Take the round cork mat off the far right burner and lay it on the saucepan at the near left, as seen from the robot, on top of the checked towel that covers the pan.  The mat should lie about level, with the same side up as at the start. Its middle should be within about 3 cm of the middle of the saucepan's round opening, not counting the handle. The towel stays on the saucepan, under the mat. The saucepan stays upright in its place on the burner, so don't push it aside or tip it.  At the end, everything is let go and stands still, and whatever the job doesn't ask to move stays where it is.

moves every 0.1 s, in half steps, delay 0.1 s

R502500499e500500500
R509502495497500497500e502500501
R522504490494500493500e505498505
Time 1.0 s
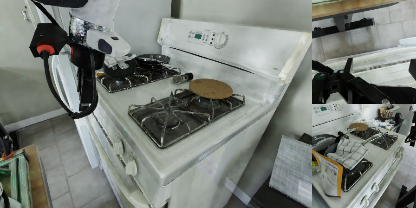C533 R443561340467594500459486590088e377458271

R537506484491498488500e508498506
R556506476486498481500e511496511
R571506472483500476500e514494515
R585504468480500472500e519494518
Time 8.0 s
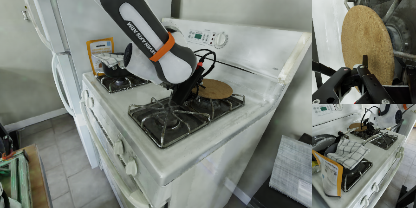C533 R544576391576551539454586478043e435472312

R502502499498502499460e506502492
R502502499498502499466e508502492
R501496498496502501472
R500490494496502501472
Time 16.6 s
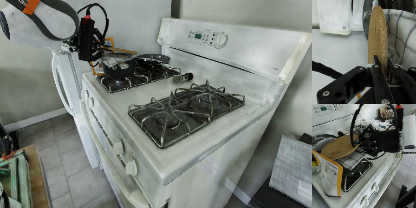C533 R444543428554532578481595473011e389455292

R494506493501500498517
R493510491501500498510
R489514484
R486520479
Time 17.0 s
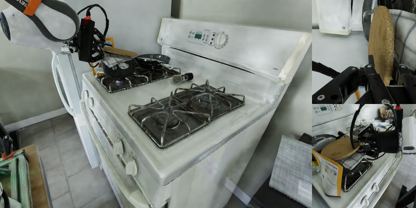C533 R444543428554532578481595474028e389455292

R478516467
R471510456
R460498438503500497511
R454488423503500495511
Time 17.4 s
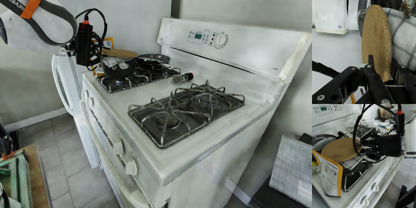C533 R441547425553534578481594473031e387455290

R449462412503502495540
R449444406503502497540
R456428415501502498540
R467416424501502496539
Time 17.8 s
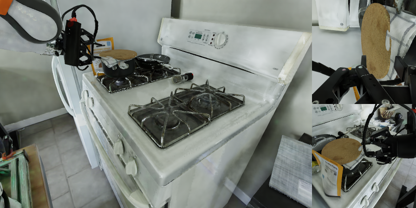C533 R434541417552532579481595474058e379456280

R480438441499502496530
R494466454498504494521
R503492466497504497511
R507508473495504497500
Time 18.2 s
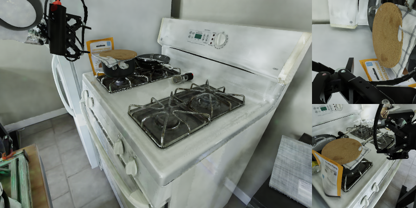C533 R431532413552529580482596477087e371459271

R506512478494504500500
R507512479494504500500
R503508482
R501502487
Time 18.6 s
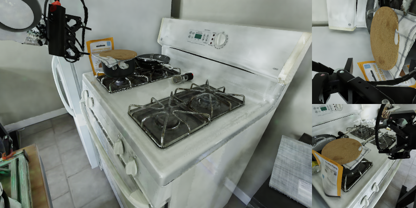C533 R432533411554531578481595475088e370460270

R498498494
R498498499
hold
hold
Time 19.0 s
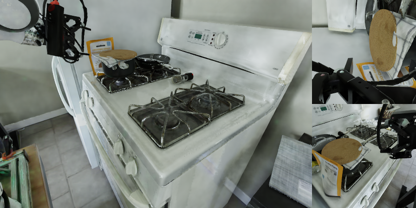C533 R432533410554531578482595474088e369460270

hold
hold
hold
hold
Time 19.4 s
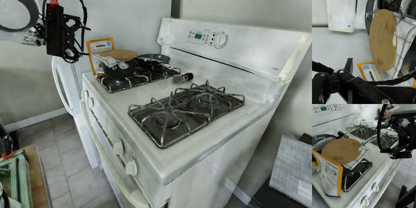C533 R432533410554531578482595474088e368460269

hold
hold
hold
hold
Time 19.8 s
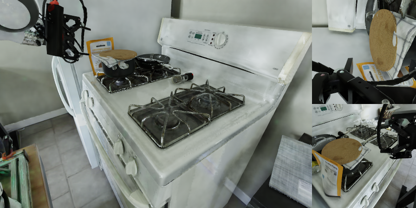C533 R432533410554531578482595474088e368460269

hold
hold
hold
hold
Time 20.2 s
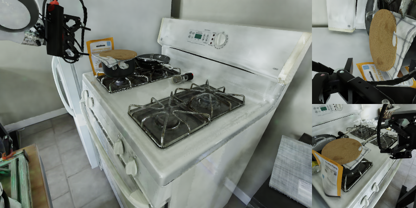C533 R432533410554531578482595474088e368460270

done
